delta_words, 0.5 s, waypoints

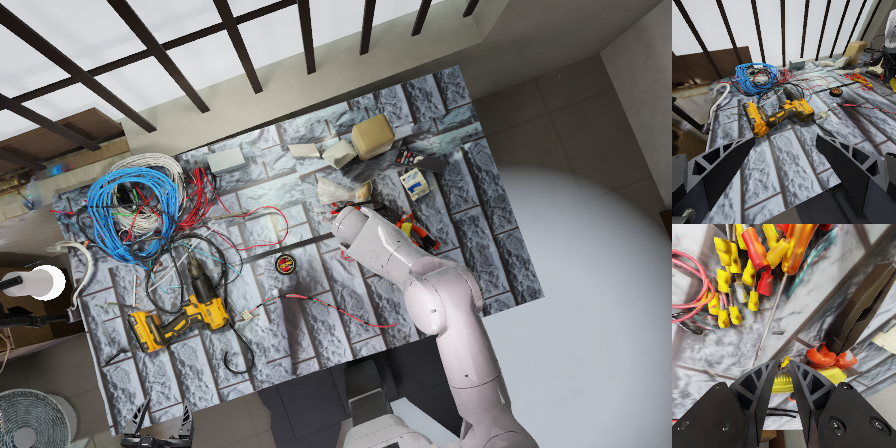R 151 1441 69, 38 92 -6, 53 -17 83, 16. L -385 1276 -305, 1 61 80, 100 2 -3, 90. Camera 1464, 0 100 8, 100 0 0

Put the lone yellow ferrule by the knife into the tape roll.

R right 2 down 8 away 2 tipright 1 close 13
